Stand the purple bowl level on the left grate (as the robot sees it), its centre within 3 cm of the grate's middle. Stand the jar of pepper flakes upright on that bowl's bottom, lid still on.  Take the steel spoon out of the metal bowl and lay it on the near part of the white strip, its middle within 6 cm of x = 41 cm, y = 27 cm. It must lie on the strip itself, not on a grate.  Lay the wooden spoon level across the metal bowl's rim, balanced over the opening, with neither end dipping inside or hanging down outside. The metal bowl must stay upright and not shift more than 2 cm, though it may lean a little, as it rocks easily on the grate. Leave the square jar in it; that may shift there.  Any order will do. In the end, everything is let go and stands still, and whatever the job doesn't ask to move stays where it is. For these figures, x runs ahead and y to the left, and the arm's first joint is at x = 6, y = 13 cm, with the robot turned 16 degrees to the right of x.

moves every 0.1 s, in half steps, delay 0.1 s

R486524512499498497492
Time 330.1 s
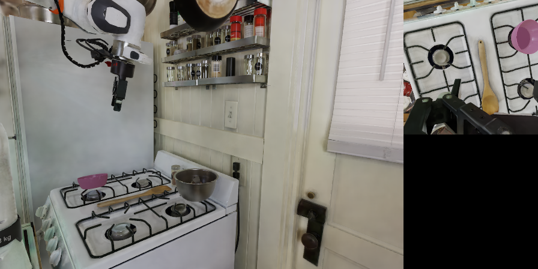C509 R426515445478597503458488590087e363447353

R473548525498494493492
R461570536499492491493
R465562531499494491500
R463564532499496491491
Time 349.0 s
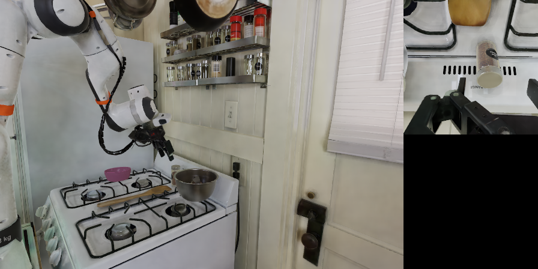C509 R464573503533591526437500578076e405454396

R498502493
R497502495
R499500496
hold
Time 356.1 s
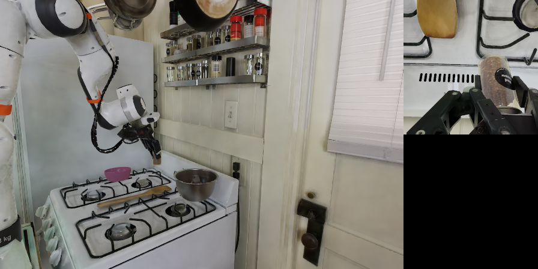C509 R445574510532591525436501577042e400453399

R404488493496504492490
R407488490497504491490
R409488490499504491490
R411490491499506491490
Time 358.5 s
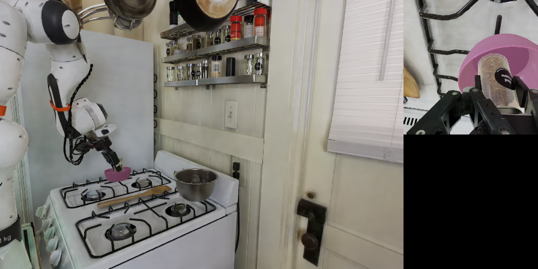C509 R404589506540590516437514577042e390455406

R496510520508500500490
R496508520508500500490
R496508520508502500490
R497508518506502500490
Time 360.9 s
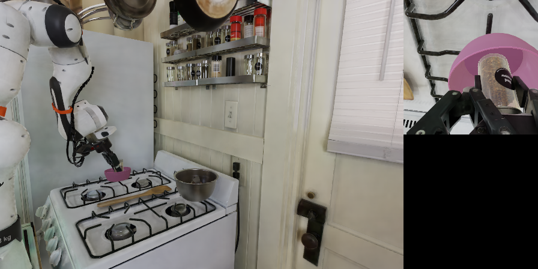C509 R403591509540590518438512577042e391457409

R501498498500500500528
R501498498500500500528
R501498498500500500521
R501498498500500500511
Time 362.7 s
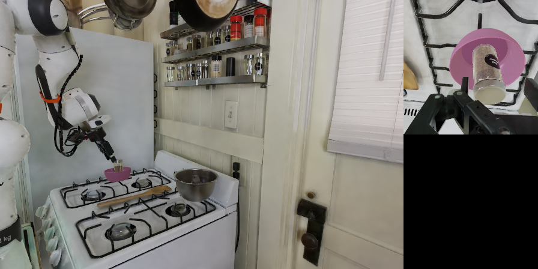C509 R396573506537591520438509578068e385450396

R561468419485504522492
R573492422484504524492
R570502430487502527492
R568506436489502528493
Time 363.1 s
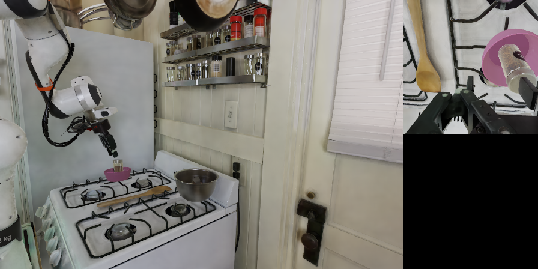C509 R407570494528595511440508580051e383446386

R545502456493500521500
R544510459494500519493
R543518457493500521493
R554526450493500523494
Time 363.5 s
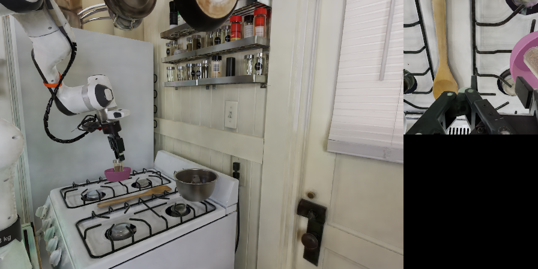C509 R415571486518598506441505581044e384446382

R543520463495500517500
R542530465495500515495
R538540466496500513495
R541550465495498515495
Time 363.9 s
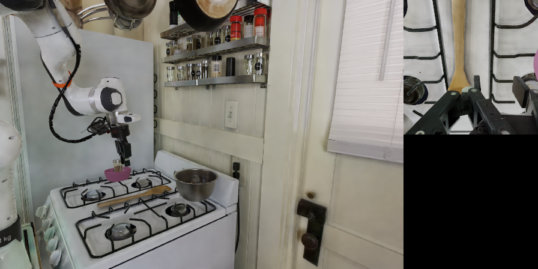C509 R423574479512599503442504581041e386446382

R534546477498498514500
R532546485498498512495
R528544492499500510495
R523540495499500510500
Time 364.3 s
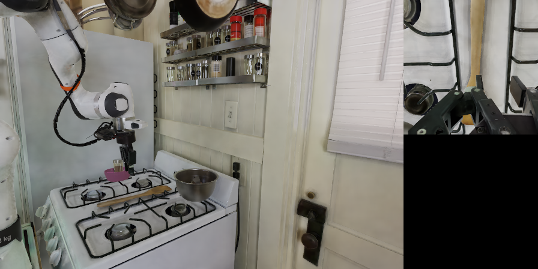C509 R429581473507600501442503582034e388446383

R522538496501498511500
R519532500501498509500
R516528503502498507500
R513526504500498506500
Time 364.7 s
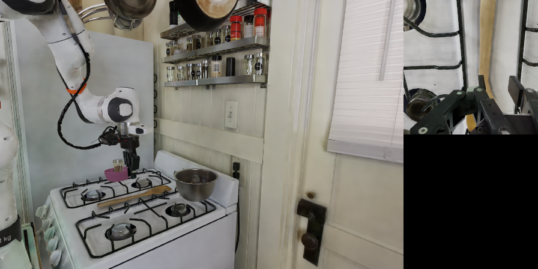C509 R432584470504600500442502582034e390447385

R511524504500498506500
R511524504500500506500
R513524504500500506500
R510520507502500507500
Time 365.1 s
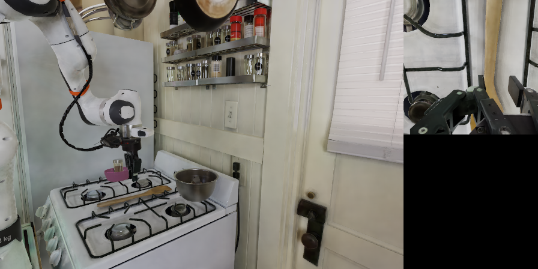C509 R433586469503600499443502582034e392447386

R507516511
R504512514
R503510516
R502510515
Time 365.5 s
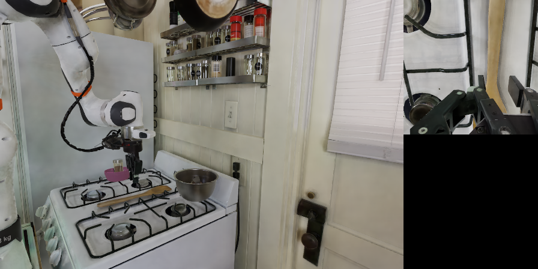C509 R434587468501600499443501582034e393447387

R504510514
R505506512
R503504509
R503500505
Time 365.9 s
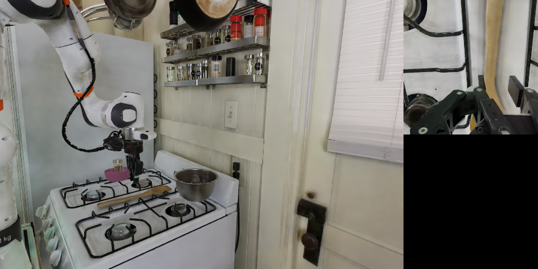C509 R434588469500600500442500582034e393448388

hold
hold
hold
hold
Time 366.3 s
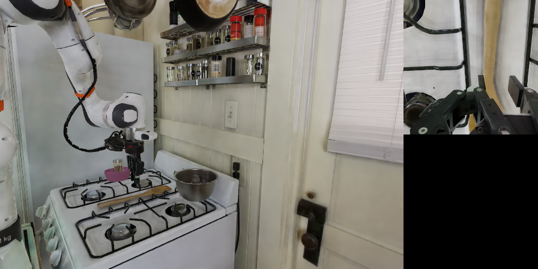C509 R434588470500600500442500582034e394448389

hold
hold
hold
hold
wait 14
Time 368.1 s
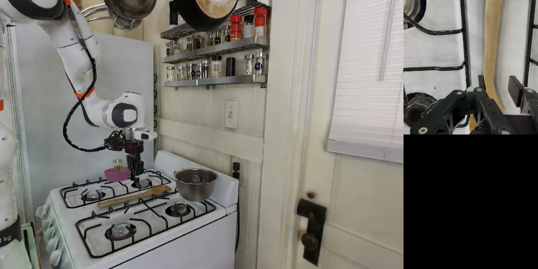C509 R434588470500600500442500582034e394448389

hold
R500530500
R500560500
R501590503501498498500
R506582508
R507588513
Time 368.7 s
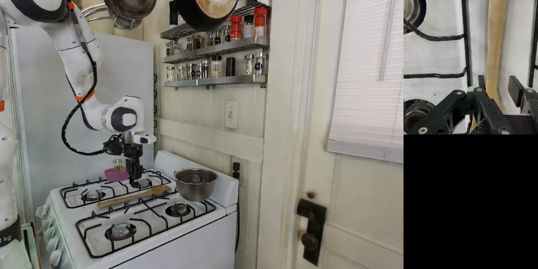C509 R433595468499600499442500581034e396449392

R508586515
R507566517
R507548519
R506530521
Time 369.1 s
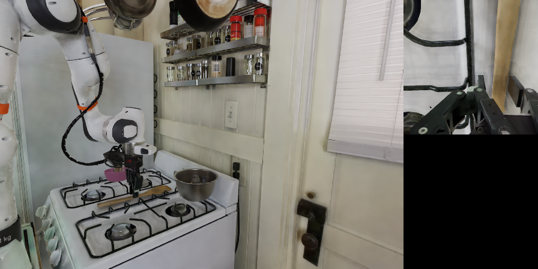C509 R433604467499600499441500581034e400452397

R507518523
R506514521
R506516521
R503514516501502498466
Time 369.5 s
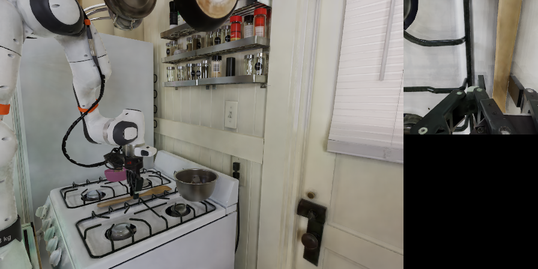C509 R434604468500600500441500581034e401453398

R502512513500502500466
R502508507500500500469
R503502503500500500479
R500502500500500500482
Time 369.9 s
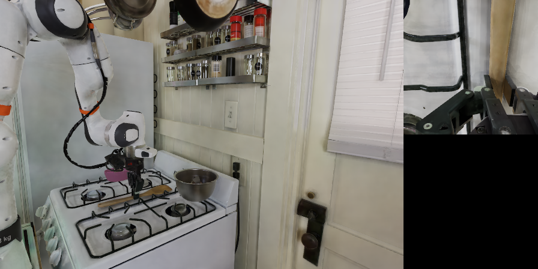C509 R434606470500600500442500581019e402454400

R501502498500500500482
R499502497500500500482
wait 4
R499458497
R499414497
R503372497
R504336493
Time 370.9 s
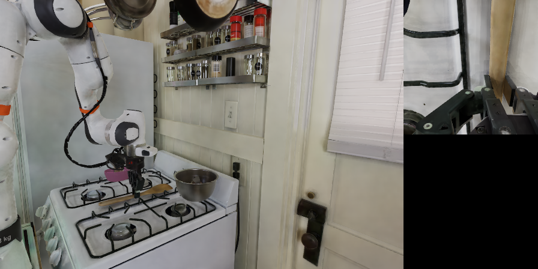C509 R435601471501600500442500582019e400452397

R523328486
R541332477
R566352470
R584370466499496504490
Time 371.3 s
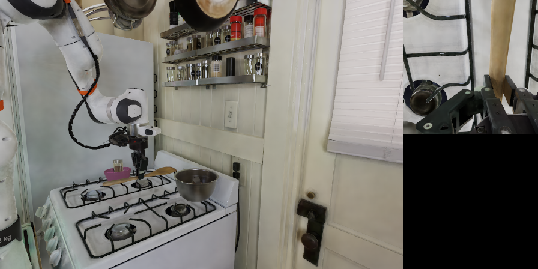C509 R442580471503600500443501582019e393448387

R561410473500496506490
R529444482500494506490
R499468489500494508490
R484480491498494508490
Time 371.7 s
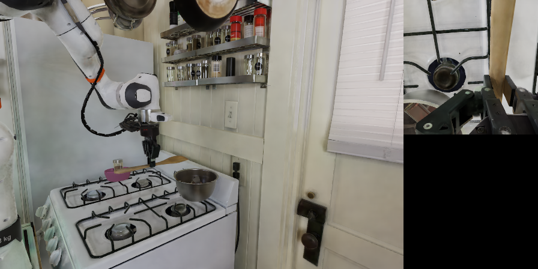C509 R452571469503600500444502583019e392446382

R482480492500494508490
R483480495500494506490
R487480496501494504490
R491482495
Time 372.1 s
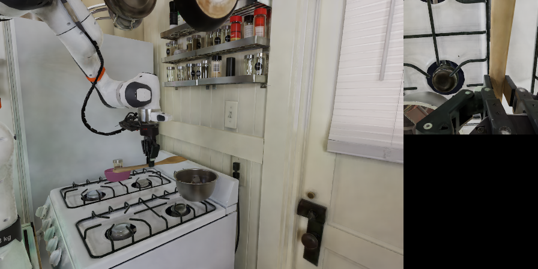C509 R450570468501600500442501582019e392446382

R495488494
R500494494
R501502496
R501506496
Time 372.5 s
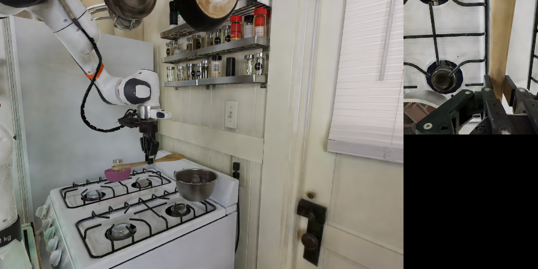C509 R450567468500600500441500581019e390446380

R499506497
R498506499
R500504500
hold
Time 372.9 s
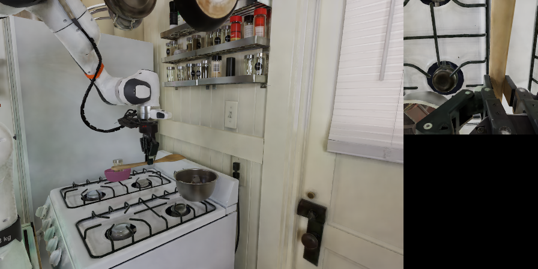C509 R449568467500600500441500581019e390446380

hold
hold
hold
hold
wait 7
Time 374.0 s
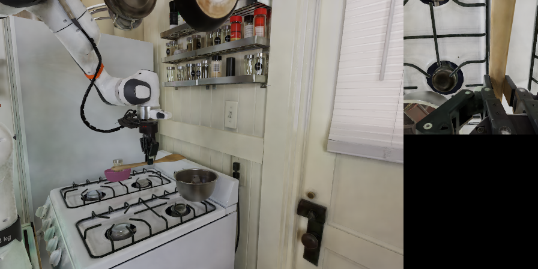C509 R450568468500600500441500581019e391446380

R530502497498510499490
R559504491496518499490
R581504490494524498490
R597504493494526498490
R604506495490528497490
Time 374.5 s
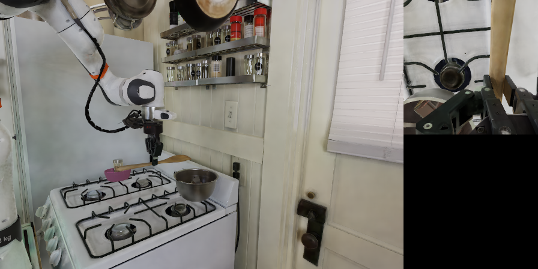C509 R458568465501600501449500586019e393446382

R600506496490528497490
R600506494488530498490
R599506491488530498490
R597504491487528500490
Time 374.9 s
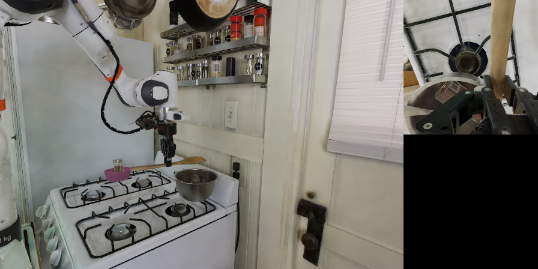C509 R472569464502600499461502592019e399448385

R588508492487526500490
R578512493487524500490
R564514495487520500490
R552512495487516500490
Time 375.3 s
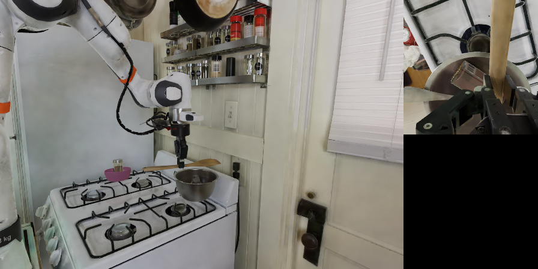C509 R484570462502600497472503596019e405451389

R534508498490512499490
R523512499490508499490
R513516498492506500490
R509518497492504500490
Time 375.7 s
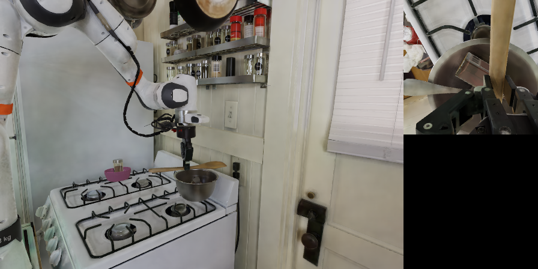C509 R487572462502600496475505597019e408453391

R509520497492504500490
R511522499494504500490
R511522499494502498490
R512520502494502498490
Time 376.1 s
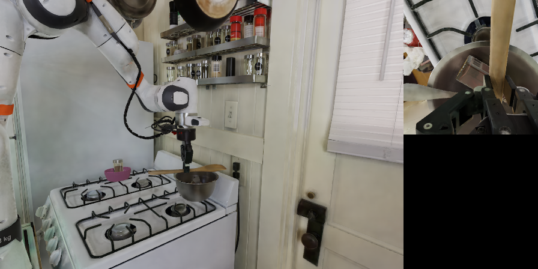C509 R487574462501600495475506597019e409453392

R512514502494502498490
R512508502
R514504502
R512502502
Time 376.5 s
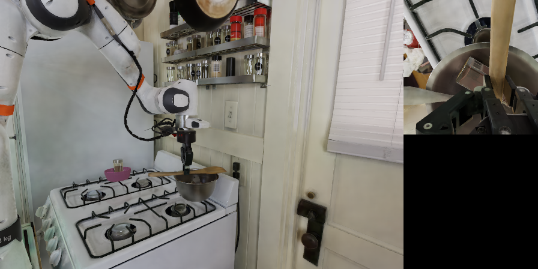C509 R487576462501600494475506597019e410454393

R512502502
R510502501
R506502502
hold
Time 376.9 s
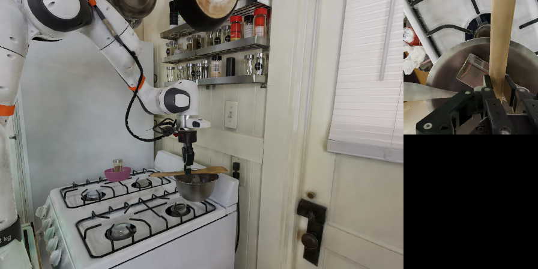C509 R489576462503600493476507597019e410454393

hold
R494498498
R494498498
R494498498
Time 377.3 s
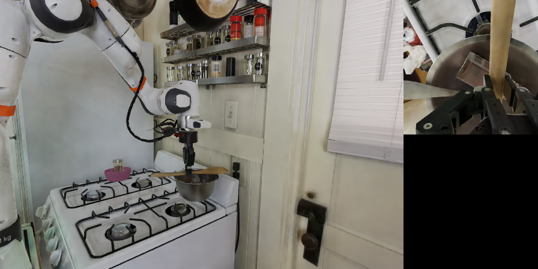C509 R489576462502600492476508597019e411455394

R496498499
hold
hold
hold
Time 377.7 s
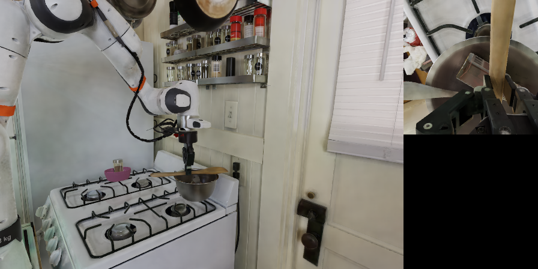C509 R489576462502600492476508597019e411455394

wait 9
R498498499500500500522
R498498499500500500522
R498498499500500500522
R498500499500500500513
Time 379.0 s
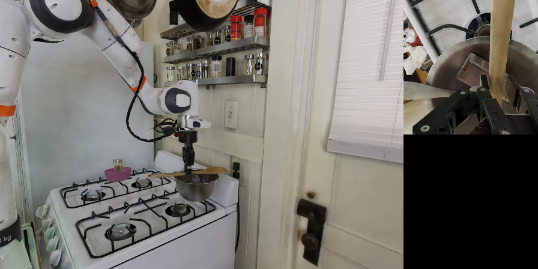C509 R489576462502600492476508597037e411455394

hold
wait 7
R500472500
R500442500
R502430492496494501500
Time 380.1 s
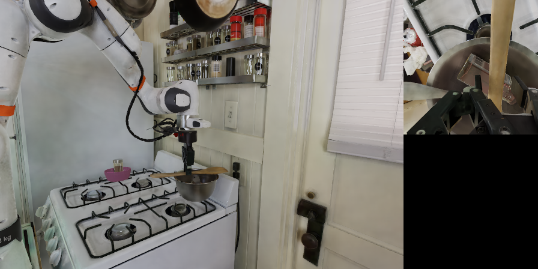C509 R488574462502600492476509597041e410454393

R504428489491486501500
R505448485483472501500
R506468487478462504500
R507484490473456506500
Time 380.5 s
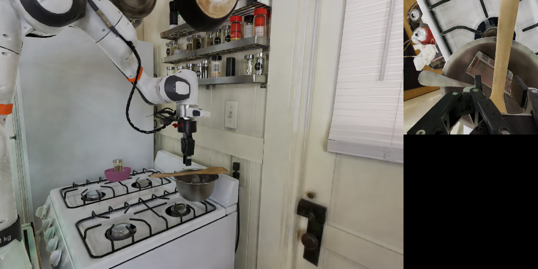C509 R488565459503599485469515594041e407452391

R509492492470454507500
R514498494470452507500
R516502497470450507500
R518504495470450509500
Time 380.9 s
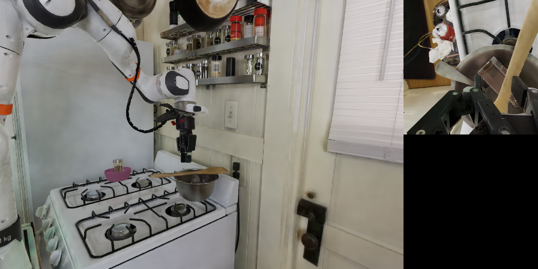C509 R487563456505596473452526584041e407453393

R518504495470450509500
R518504495470452509500
R516504495470452509500
R516504495470452509504
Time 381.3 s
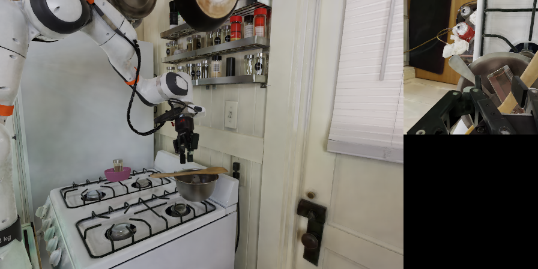C509 R488562452511590458433538564041e408455396

R516502495470452509500
R514502496470452509505
R514502496467452511500
R512502495467452511500
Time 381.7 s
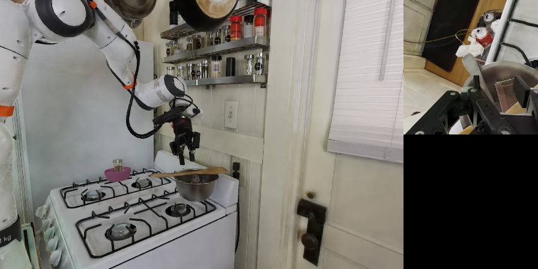C509 R489562449519584449422544544046e408456398

R513504493467452511500
R511504493469452511500
R509506490469452511500
R506506487467452511500
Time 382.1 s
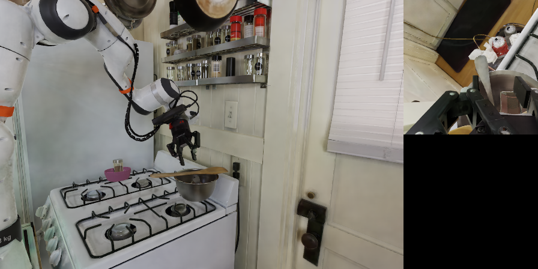C509 R490561447530575441413547516047e407456400

R504504487467452511500
R502504492476464511500
R499504497486476510500
R500502500493486508500
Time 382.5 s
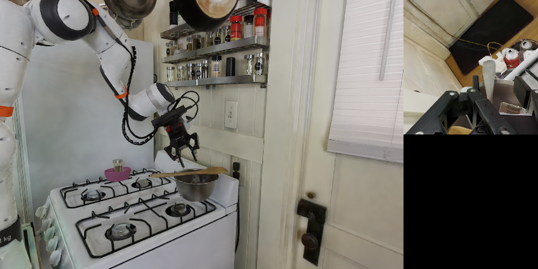C509 R491561445539568437411546494047e407456401

R501500503496490507500
R499500502498492506500
R499500502498494506500
R499502502499496504500
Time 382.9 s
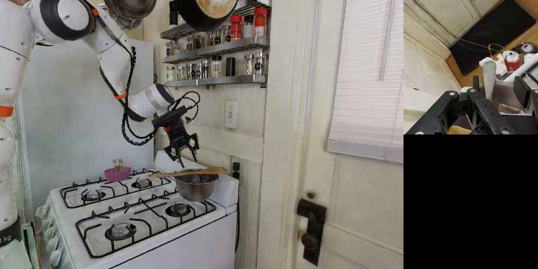C509 R491561445539567437411544491047e406456401

hold
hold
hold
hold
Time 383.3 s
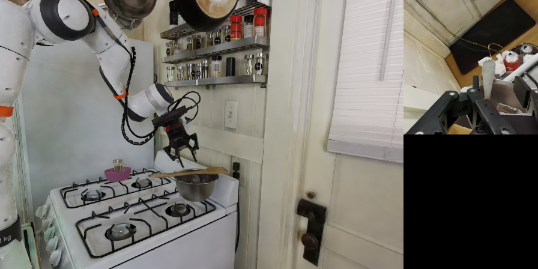C509 R491561445539567438410543490047e406456401

hold
hold
hold
hold
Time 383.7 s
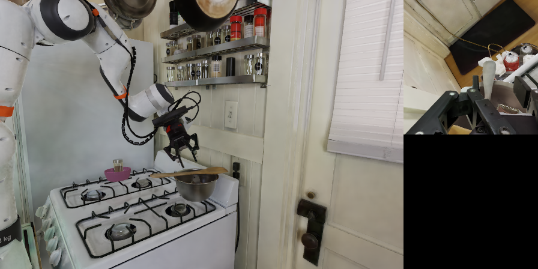C509 R491561445539568438410543490047e407456400

hold
R513520485500498500500
R525540466
R536558453499498502500
R539564449
R538564453
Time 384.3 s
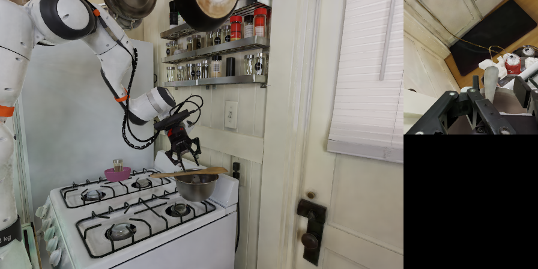C509 R494566439539567437410542489047e408456400

R527546475
R518530491
R510518503
R508512509
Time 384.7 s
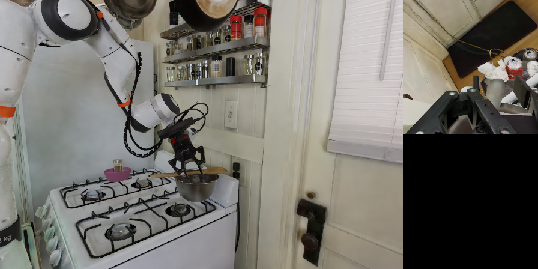C509 R497571435539567437410541489047e410457399

R506512508
R506510506
R505508504501500498460
R505504504499500497460
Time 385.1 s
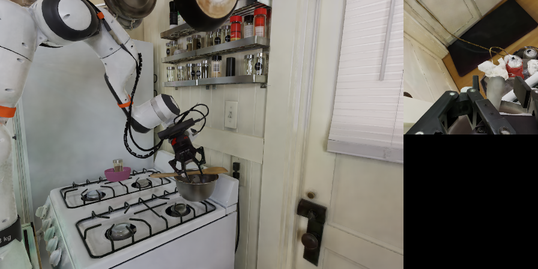C509 R497572435539568438410541488046e410457400

R503500505499502497460
R501498504501502498467
R501498504501502498477
R501498503500500500479
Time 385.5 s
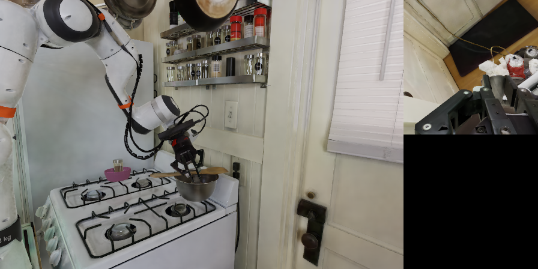C509 R498572436540567438410542488022e411458400

R500498500500500500479
R500498500500500500479
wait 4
R495486488
R493470477
R489456467
R484444457
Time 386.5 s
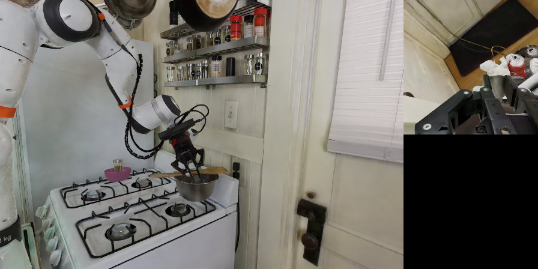C509 R498571435540567438410543489022e410457399

R476428442
R470416428
R465408418
R461404410498496506490
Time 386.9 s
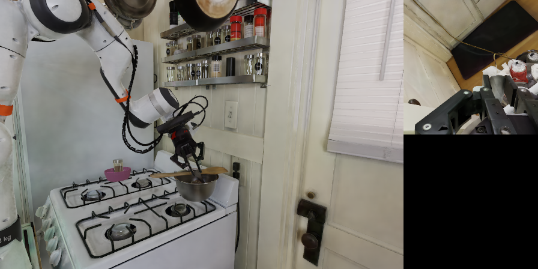C509 R497562429540567437411544490022e405453393

R459418418508502509490
R458434428517508512490
R457452438529514515490
R459466449534518517490
